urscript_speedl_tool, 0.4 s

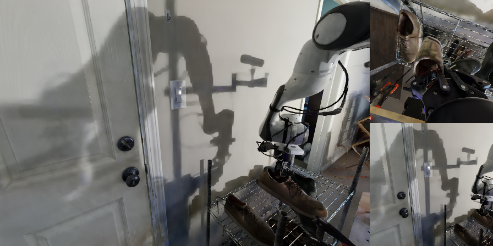R 472 505 652, -9 99 -9, 67 13 73, 9. Camera 476, -1 27 96, 100 4 0

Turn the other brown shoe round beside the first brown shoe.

speedl(in_tool([0.119, -0.004, 0.018, 0.01, 0.06, 0.41]), a=5)
rq_move(255)
